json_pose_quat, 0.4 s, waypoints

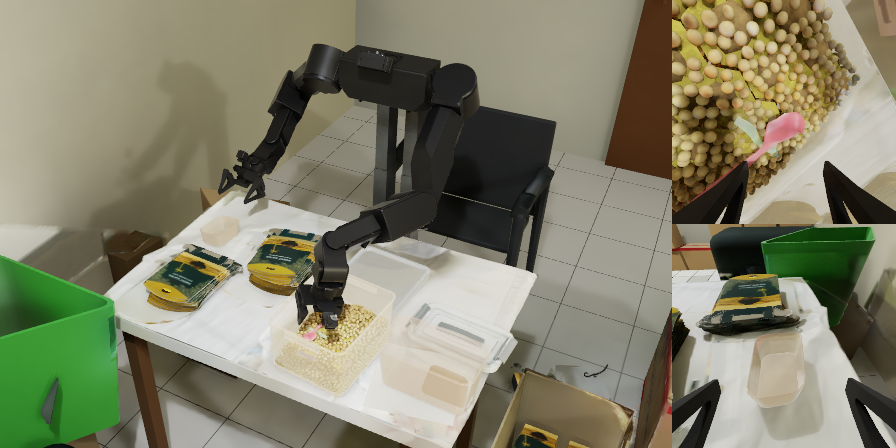R 240 -397 109, 95 -8 -32, -9 -100 0, 99. L 600 85 89, 10 -27 -96, 67 -69 27, 59. Camera 1718 748 1263, -73 -39 -56, -47 88 0
{"right": {"position": [0.240, -0.397, 0.109], "rotation": [0.025, 0.811, -0.035, 0.584], "gripper": 0.099}, "left": {"position": [0.600, 0.085, 0.089], "rotation": [0.145, 0.919, 0.366, -0.001], "gripper": 0.059}}

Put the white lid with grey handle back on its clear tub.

{"right": {"position": [0.240, -0.397, 0.108], "rotation": [0.026, 0.813, -0.035, 0.581], "gripper": 0.100}, "left": {"position": [0.594, 0.114, 0.186], "rotation": [0.168, 0.932, 0.310, 0.086], "gripper": 0.060}}
